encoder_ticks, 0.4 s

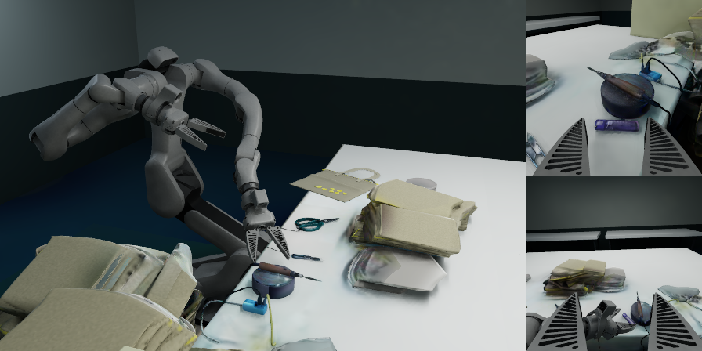R joints -136 -30 103 -167 135 -57 -37, 352 -334 385, 93 0 -38, -1 -100 -3, 119. L joints 11 -13 116 -60 -100 5 23, 556 -379 39, 51 -65 -56, -78 -62 0, 99. Camera 997 -1668 808, -32 88 -34, 94 34 0
498,1704,3222,144,3587,1397,1625,119,2168,1905,3363,1367,905,2102,2308,99

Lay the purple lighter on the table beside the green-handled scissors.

498,1704,3222,144,3587,1397,1625,119,2184,1871,3363,1426,906,2110,2288,101
